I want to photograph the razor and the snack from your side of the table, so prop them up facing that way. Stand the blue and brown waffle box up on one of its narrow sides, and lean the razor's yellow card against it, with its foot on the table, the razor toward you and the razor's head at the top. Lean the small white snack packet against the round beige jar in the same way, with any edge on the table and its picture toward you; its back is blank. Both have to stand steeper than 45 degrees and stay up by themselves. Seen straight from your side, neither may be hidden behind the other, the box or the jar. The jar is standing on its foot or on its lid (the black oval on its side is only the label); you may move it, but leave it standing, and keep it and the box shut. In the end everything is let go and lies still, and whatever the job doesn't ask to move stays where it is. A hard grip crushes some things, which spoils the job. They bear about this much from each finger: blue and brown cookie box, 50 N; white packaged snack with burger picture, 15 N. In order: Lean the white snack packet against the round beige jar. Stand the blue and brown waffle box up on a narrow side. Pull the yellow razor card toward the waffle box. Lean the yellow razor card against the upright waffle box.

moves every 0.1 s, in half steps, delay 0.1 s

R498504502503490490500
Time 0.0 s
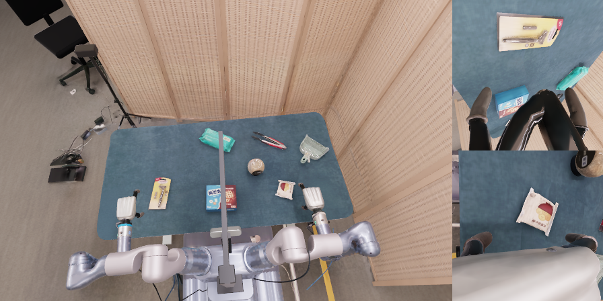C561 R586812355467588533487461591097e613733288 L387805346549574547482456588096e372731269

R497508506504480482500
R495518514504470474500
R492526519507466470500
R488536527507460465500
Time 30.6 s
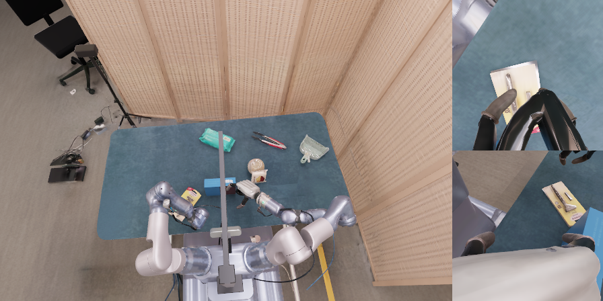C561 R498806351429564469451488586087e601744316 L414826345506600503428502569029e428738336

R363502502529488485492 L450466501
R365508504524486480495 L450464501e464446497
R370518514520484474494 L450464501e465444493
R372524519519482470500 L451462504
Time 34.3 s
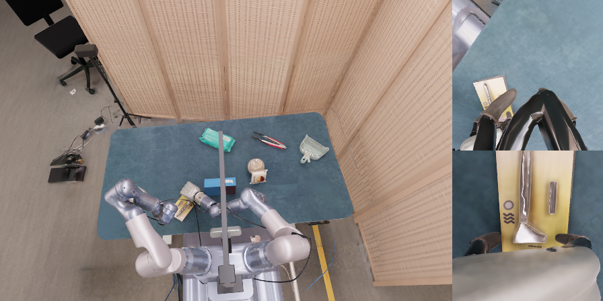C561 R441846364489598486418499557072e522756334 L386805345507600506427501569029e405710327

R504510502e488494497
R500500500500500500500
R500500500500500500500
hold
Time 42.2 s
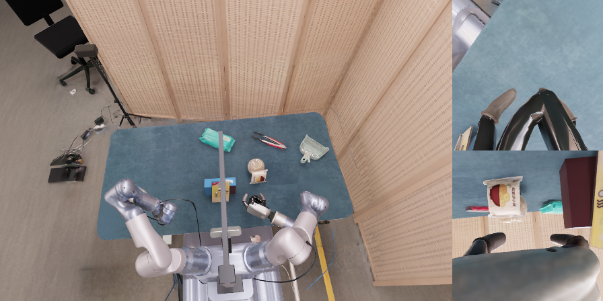C561 R526814357491546588401491494059e584757329 L386805345507600506427501569030e405710327

hold
hold
hold
hold
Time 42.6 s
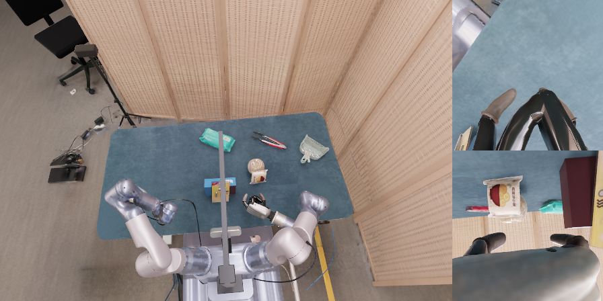C561 R526814357491546588401491494059e584757329 L386805345507600506427501569030e405710327

hold
hold
hold
hold
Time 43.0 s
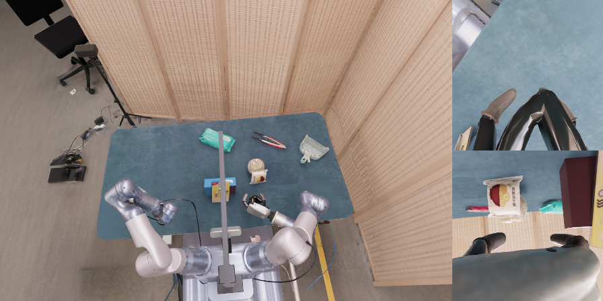C561 R526814357491546588401491494059e584757329 L386805345507600506427501569030e405710327

done
